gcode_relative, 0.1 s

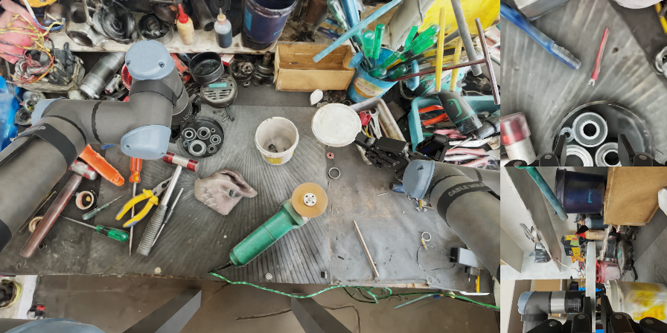R 551 -267 145, 51 86 0, -1 0 -100, 13. L 602 162 51, 0 0 -100, 84 -54 0, 51. Camera 305 -19 793, 26 1 -97, 3 -100 0

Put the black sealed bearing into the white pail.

T1 G91 G1 X0.0 Y0.0 Z0.0 A0.0 B0.0 C0.0 S0.1
T2 G91 G1 X0.0 Y0.2 Z-7.2 A0.0 B0.0 C0.0 S51.2
